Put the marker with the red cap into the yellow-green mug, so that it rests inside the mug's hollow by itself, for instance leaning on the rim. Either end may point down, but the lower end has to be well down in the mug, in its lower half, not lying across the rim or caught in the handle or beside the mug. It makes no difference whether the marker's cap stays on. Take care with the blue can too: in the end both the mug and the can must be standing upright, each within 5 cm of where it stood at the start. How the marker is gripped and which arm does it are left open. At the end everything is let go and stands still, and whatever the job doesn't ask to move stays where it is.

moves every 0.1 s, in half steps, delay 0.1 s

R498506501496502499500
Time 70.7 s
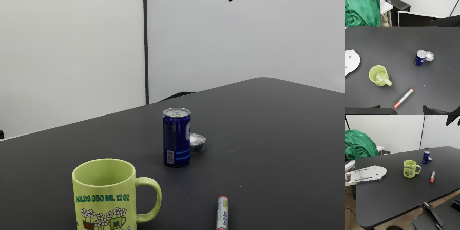C519 R520502375451565559577500564072

R492526506488510499500
R487556511473520499500
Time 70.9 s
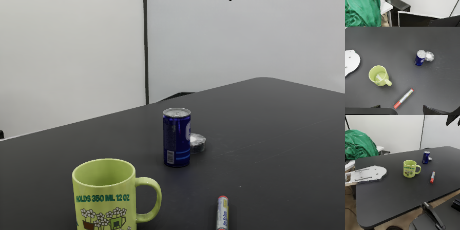C519 R520502375451565559577500564072

R481596516458536495500
R479628517444548492500
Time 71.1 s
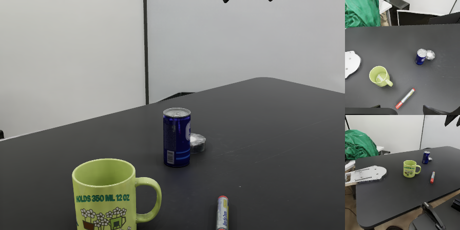C519 R519505376453568557580504560072

R482644514441560489500
R481650510441568487500
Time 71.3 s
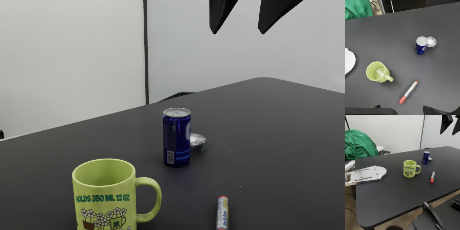C519 R517515378462577551586509550072

R484650504446574484500
R490648499453576482500
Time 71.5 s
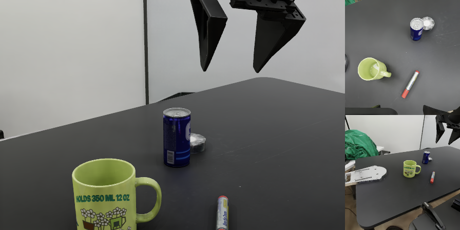C519 R516527379473586543593512534072

R497640495459572481500
R503622490468566479500
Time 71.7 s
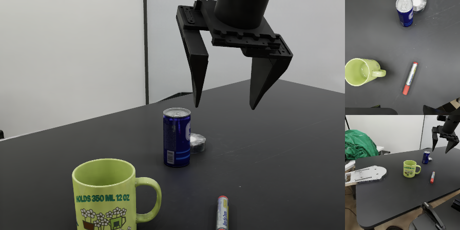C519 R515539379485592536598510516072

R504598491476554481500
R504568493485540486500
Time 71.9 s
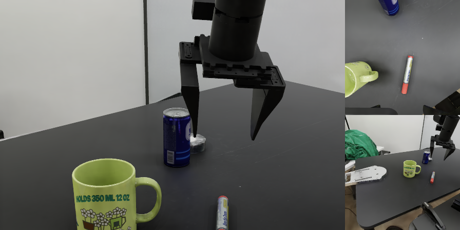C519 R515548378495596529600506500072

R503540495492526490500
R503524495496514493500
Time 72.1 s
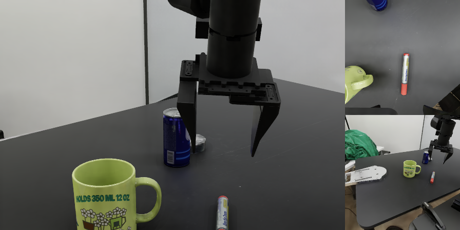C519 R515552378499597526599503490072

R504518493498508493500
R504520491496504493500
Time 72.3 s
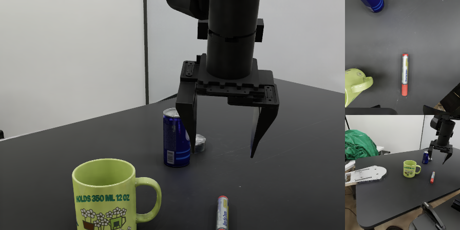C519 R515552378500596526599503487072

R504520491496504493500
R506520491496502493500
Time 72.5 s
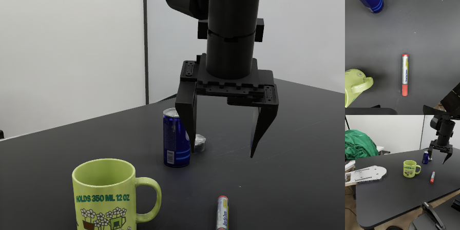C519 R515553378501596527599503486072

R506518491495502495500
R506514493
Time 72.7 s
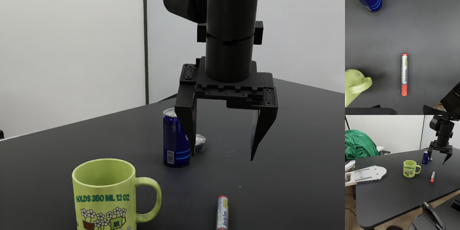C519 R515554378502597526599502486072

R503508495
R503506495
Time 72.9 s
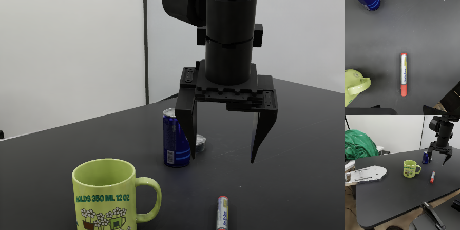C519 R515554378503597525599501485072

R503504495
R503504497
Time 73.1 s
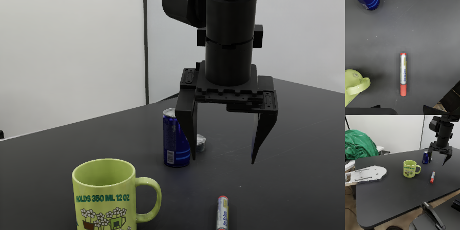C519 R515555378503597525599501485072

R503504497
R503504497
R503504497
R503504497
R503504497
R503504497
R503504497
R503504497
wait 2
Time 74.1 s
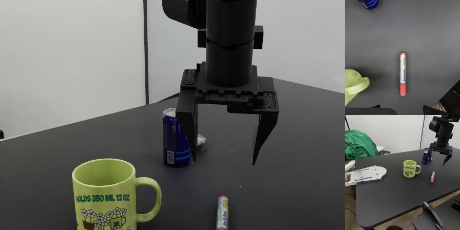C519 R515555377503597525599500485072

hold
hold
R500512515496500499476
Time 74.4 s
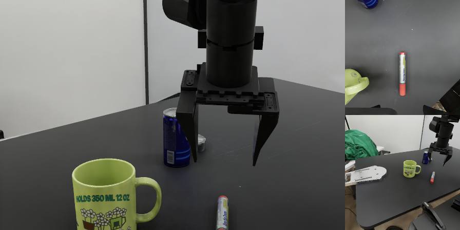C519 R516555377504597525599500485072

R503526528494500500476
R503540550489498503489
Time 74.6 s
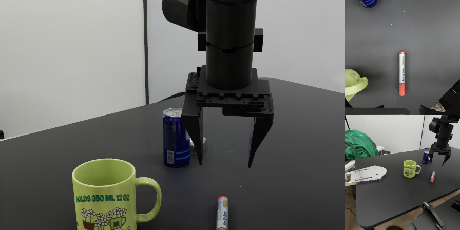C519 R516557377505597523599498485049

R500538572488498507509
R496534588489498512500
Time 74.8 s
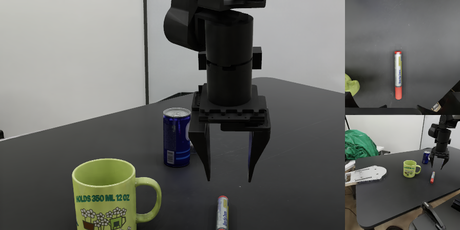C519 R518563379507598517599496485050

R492540579489496512500
R494546563487496511500
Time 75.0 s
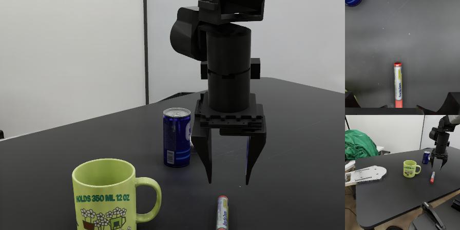C519 R518567386506599514599496484048

R493544552487494511500
R491526541491496510500
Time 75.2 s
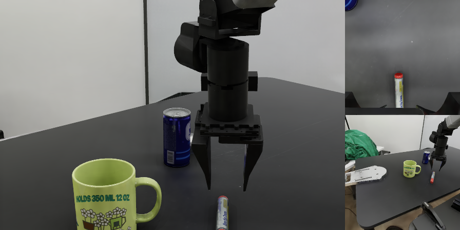C519 R519573390505599509599496484048

R489518534496496509500
R489514528500496508500
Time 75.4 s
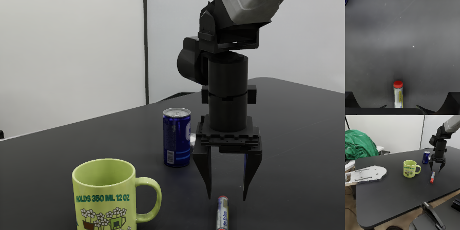C519 R519577391505600505599496484048

R489516526502498509500
R492516525502498507500
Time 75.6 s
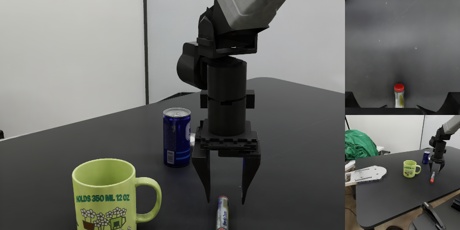C519 R519579391504600504599496485048

R491512527502500507500
R493506527502500507500
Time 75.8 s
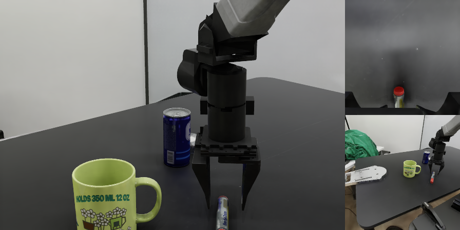C519 R519582391504600503599496486048

R490502530506500508500
R490502530506500508500
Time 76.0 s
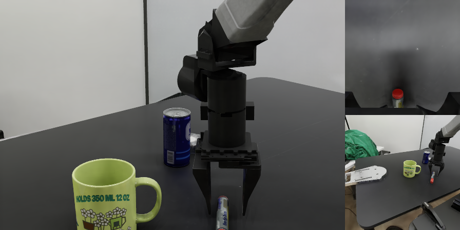C519 R519583391504600501599496486048

R491504529506500508500
R492506525505500505500
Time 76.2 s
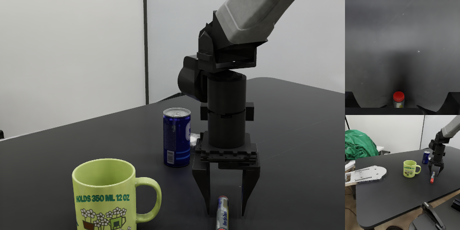C519 R519584391504600502599497486048

R492500525505500505500
R494498523505500505500
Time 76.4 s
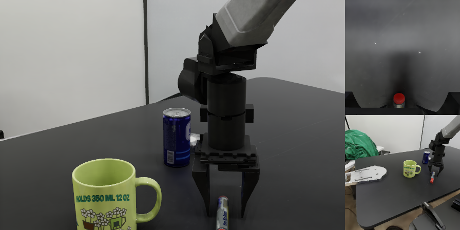C519 R519585392503600502599497486048

R494498523505500505500
R492498523505500505500
R492498523505500505500
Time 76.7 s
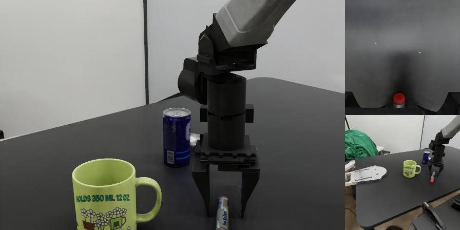C519 R519585392503600502599497486048

R492498523505500505500
R494498517
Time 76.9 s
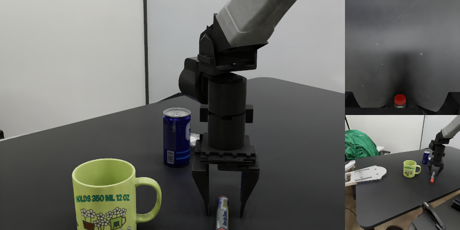C519 R519585392502600502599498487048

R494496515
R497496512
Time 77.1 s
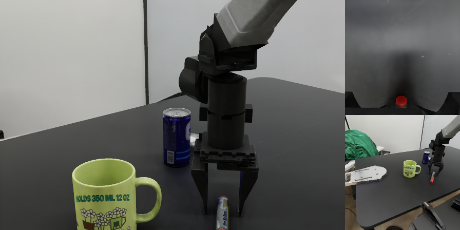C519 R518585393501600503599500487048

R498496506
hold
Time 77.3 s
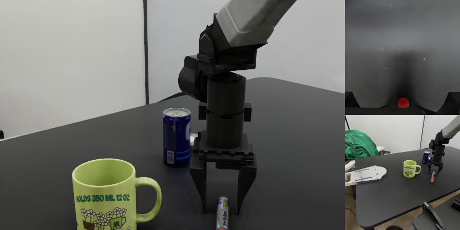C519 R518585394500600504599500487048

hold
hold
R502498501501502498460
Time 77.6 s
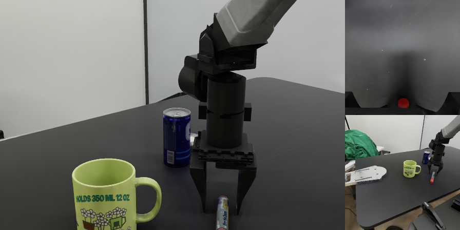C519 R518585394500600504599500487048

R502498501501502498460
R500482500504498499466
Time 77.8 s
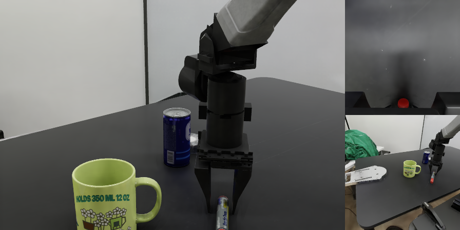C519 R518585394500600504599500486025

R499466498506492500485
R495440497516482502486
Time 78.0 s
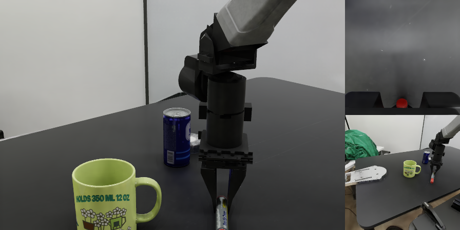C519 R518585394500600504599500486015

R491416494526472505486
R486394490531464506490
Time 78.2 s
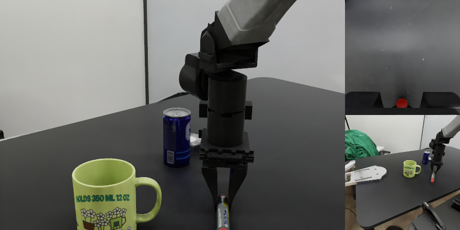C519 R518583394500600507599501488015

R477390484533458507490
R476398473534456505490
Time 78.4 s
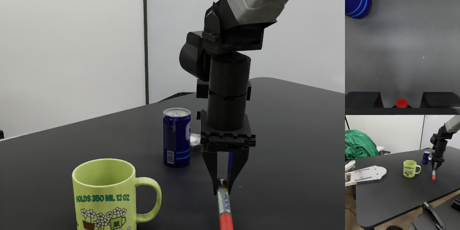C519 R517575395496599515600505496015

R480410466530456504490
R483414463531456502490
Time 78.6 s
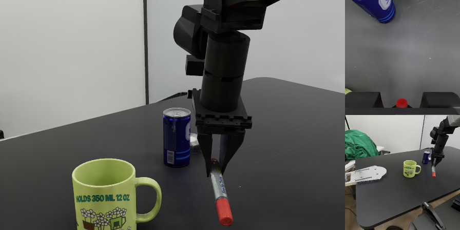C519 R514567394491597524600507506015

R480414464531458502490
R479414462531458500490
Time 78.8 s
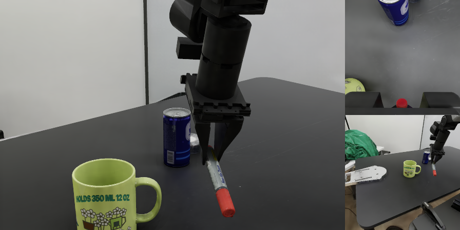C519 R512561393487594530598508517015

R477416461532458502490
R478418459532458502490
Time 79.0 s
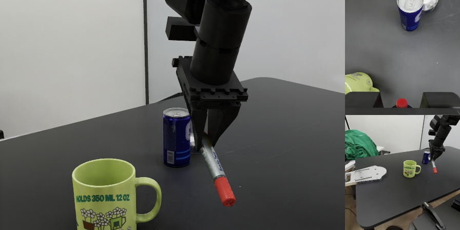C519 R509555391482591537596508527015

R478422457533458500490
R480428458531460500490
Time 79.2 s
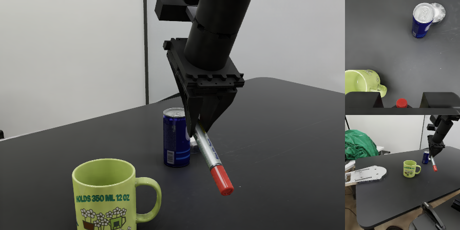C519 R506548389476587542593508537015

R482434458529462499490
R489448464521470497490
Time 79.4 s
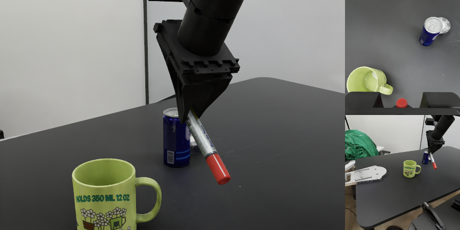C519 R503543386470583547589506546015

R493460469517478496490
R502478478511486497490
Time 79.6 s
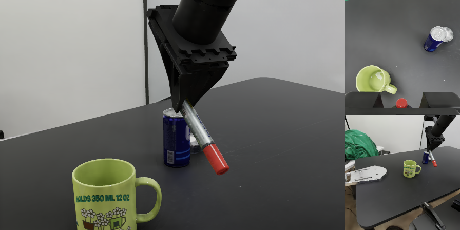C519 R501539385467581549585504552015

R507486481507490496490
R509492482505492497490
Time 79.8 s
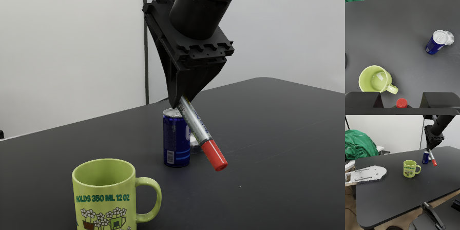C519 R500537384466580550584502554015

R509492482505494497490
R509492482505494497490
